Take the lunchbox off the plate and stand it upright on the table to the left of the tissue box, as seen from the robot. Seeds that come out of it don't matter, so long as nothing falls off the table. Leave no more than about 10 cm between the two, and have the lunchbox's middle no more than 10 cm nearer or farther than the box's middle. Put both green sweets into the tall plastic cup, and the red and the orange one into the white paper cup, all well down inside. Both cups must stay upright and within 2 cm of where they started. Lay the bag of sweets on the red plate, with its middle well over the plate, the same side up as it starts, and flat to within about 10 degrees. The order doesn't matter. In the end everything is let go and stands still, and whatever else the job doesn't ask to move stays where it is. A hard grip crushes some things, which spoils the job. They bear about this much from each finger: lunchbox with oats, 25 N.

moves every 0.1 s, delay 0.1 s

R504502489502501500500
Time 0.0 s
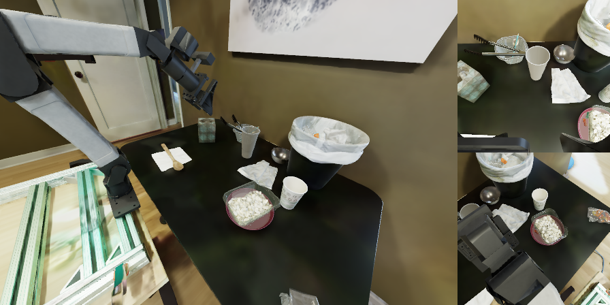C534 R480552395556568548567497426075

R509504478505502499500
R512511469506502500500
R509523466504500503500
R508532469503498506500
R508535471503496507500
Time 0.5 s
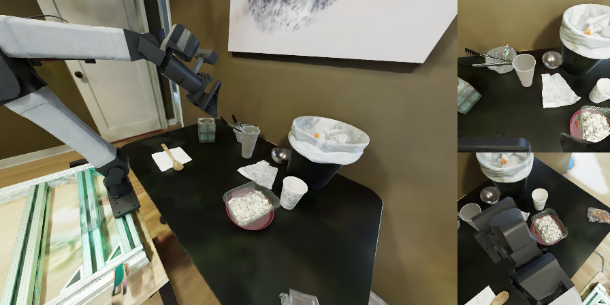C534 R487552384562562549561502421074

R508535472503496507500
R509535473504496506500
R509537474504496507500
R509541474505496509500
R509541474505496509500
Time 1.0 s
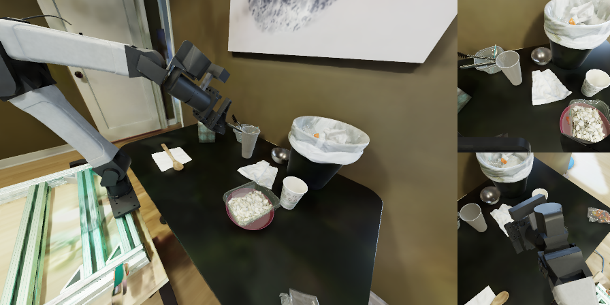C534 R494558371562560551558508419074

R508539473506496508500
R508536473506496507500
R508534473506497506500
R510533474507497505500
R511531473507497505500
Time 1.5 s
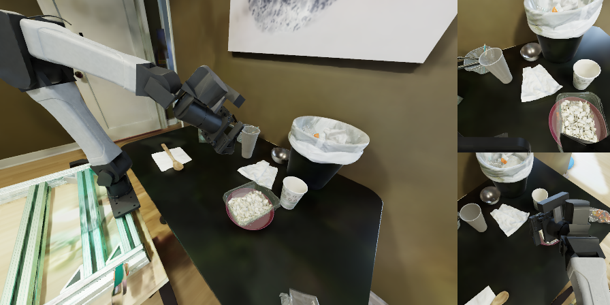C534 R502566358561559553555517418074

R511531473507497505500
R513527472507497504500
R515522472507498502500
R517520471507499501500
R516523472507499501500
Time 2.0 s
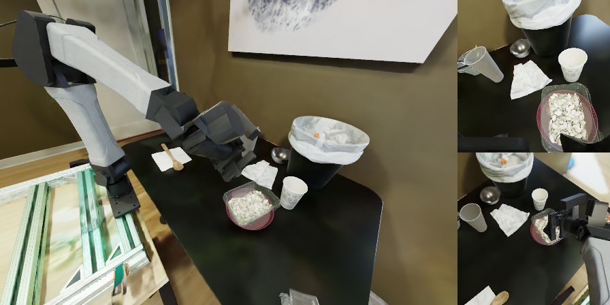C534 R508576345559557557551527419074

R515526472507499501500
R514527472507499502491
R514528472507499502491
R514528472507499502492
R512530474507499502500
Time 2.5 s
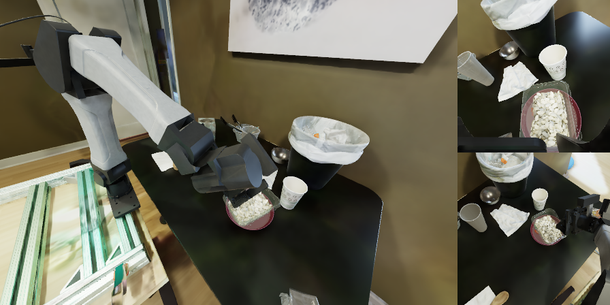C534 R515584332559554560548535420063

R506523484506499502500
R504522487505499502496
R505520488505499502493
R505522486505500502500
R501521489505500503500
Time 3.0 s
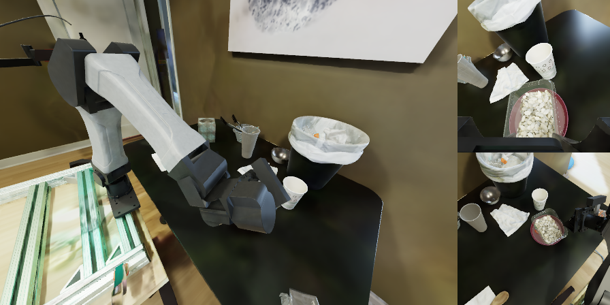C534 R520592323560551562547541421055

R500520491505500503493
R501517492504500502494
R501516493504500502500
R500516494504500502500
R500516494503499502500
